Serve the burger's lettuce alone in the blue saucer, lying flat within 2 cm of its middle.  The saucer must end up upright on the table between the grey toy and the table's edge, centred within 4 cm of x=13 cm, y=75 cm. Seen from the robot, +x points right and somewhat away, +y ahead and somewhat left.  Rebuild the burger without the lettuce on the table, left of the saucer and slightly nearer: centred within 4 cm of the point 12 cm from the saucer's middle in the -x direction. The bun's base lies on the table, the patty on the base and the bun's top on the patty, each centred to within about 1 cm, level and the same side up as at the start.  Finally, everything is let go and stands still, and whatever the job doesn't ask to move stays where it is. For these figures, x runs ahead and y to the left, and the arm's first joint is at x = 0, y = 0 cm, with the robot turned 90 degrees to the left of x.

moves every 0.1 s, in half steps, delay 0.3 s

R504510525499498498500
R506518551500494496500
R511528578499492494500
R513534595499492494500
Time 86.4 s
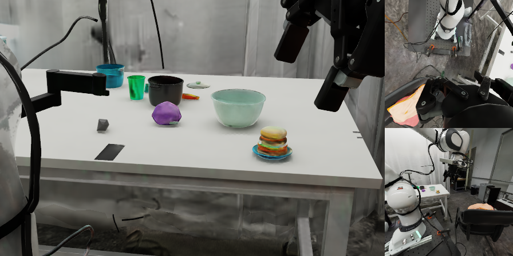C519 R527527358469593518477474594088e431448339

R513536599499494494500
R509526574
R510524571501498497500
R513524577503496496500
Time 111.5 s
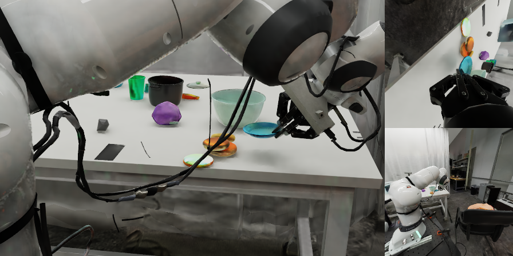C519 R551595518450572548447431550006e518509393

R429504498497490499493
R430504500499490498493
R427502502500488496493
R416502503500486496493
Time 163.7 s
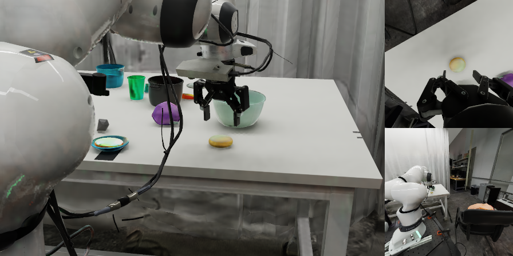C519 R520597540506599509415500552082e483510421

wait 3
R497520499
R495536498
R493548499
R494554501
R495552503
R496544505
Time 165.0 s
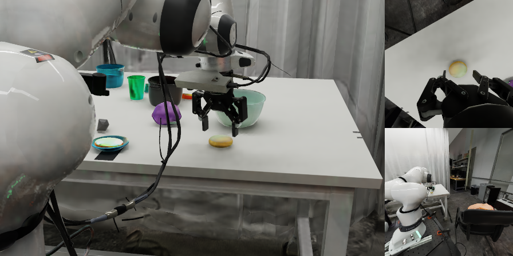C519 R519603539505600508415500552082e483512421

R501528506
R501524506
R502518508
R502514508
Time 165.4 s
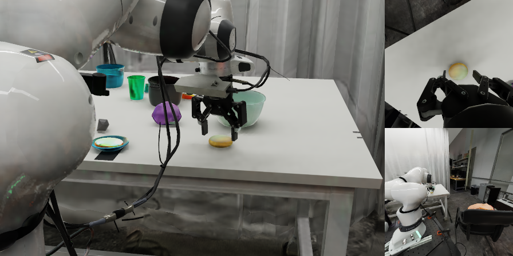C519 R519606539505600508415500552082e483514422

R502512508
R502510508
R502510508
R501510506
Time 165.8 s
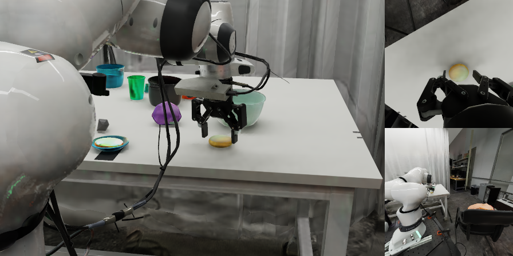C519 R519608539505600508415500552082e483514422

R500508504
R502504504
hold
hold
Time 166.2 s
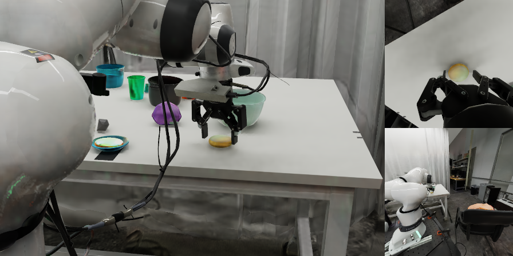C519 R519609539505599509415500552082e483515422

hold
hold
hold
R501502497500500500460
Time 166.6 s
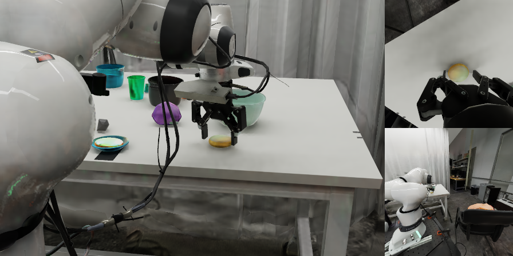C519 R519609540505599509415500552082e483516422

R501502497500500500460
R501500497500500500460
R499500498500500500460
R499502498500500500460
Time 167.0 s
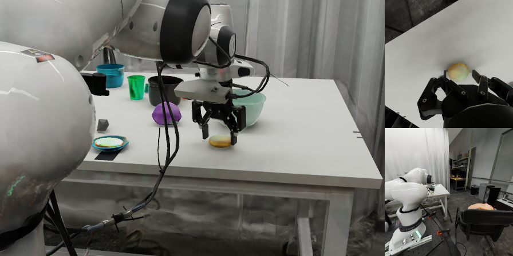C519 R519609540505599509415500553073e483516422

R498502496500500500460
R498502496500500500460
hold
R498502496
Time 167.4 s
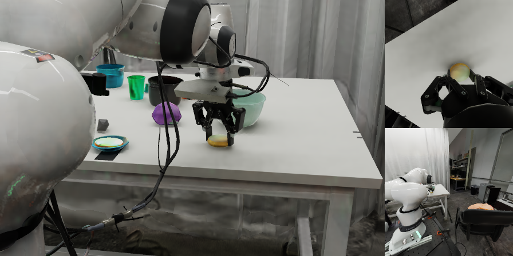C519 R519609540506599509415500553058e483516422

R498502496
R498502496
R481482494
R465460493500498500490
R437454487498494501490
R416450485498492501490
R411452480498490501490
R407460476497490499490
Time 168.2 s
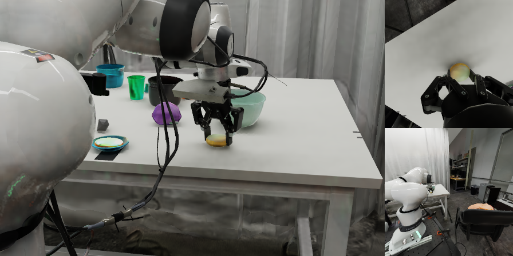C519 R518609540506599510415500553058e482514422

R407468472497490499490
R411472472497490499490
R410474474497490499490
R410472474497490499490
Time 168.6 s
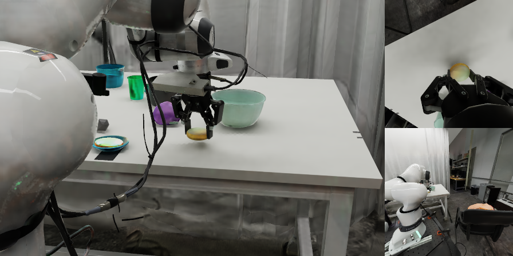C519 R504604540505599511412499548058e479504421

R414472477499490498490
R412472478499490498490
R413472480499490498490
R416472480500490500490
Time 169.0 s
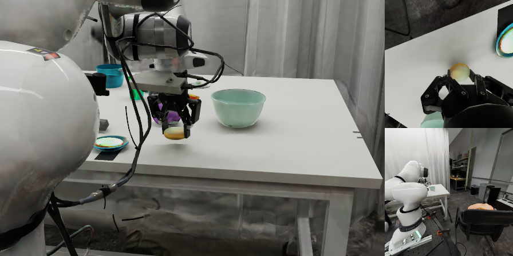C519 R489603538504599510410499543058e474497419

R414472481500490500490
R414470481500490500490
R418472484499490498490
R416470485501490497490
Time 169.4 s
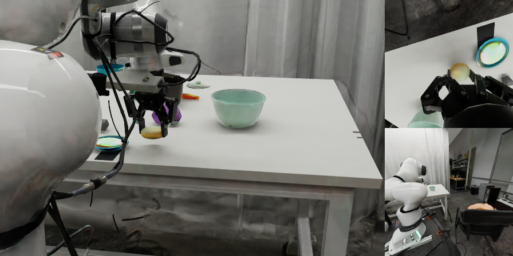C519 R475602536504599510408499538058e470492418

R414472486501490497490
R417472487502492499490
R415472488500490500490
R415472488500490500490
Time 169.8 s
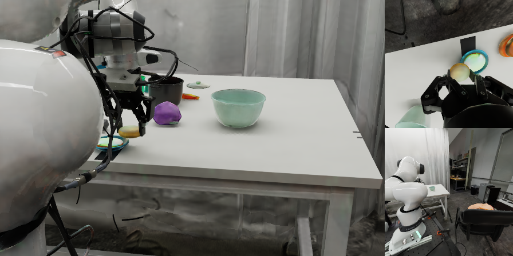C519 R461600534503599510406500533058e466489418

R420472489501490497490
R418474490501490497490
R416474489501492497490
R417476491502492499490
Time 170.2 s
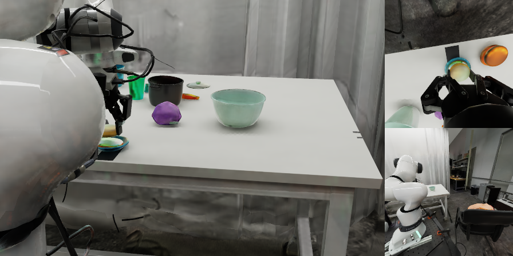C519 R449599532502599510404499529058e462487417

R424478492500492500490
R436478494500494500490
R449480497501496497490
R461480498501496497490
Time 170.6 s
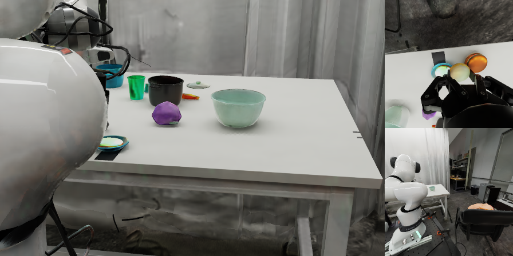C519 R435598530502599511403499524058e457485417

R468482499
R478482500
R485486501
R487490502
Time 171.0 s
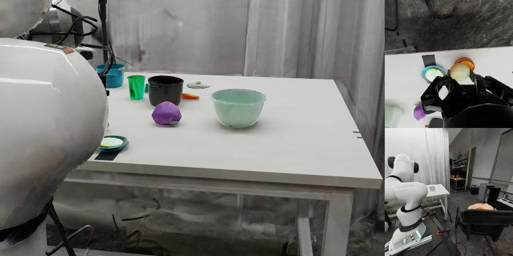C519 R424598529502599511402499520058e453485417

R487494502
R487496502
R487500505500498500490
R488498508
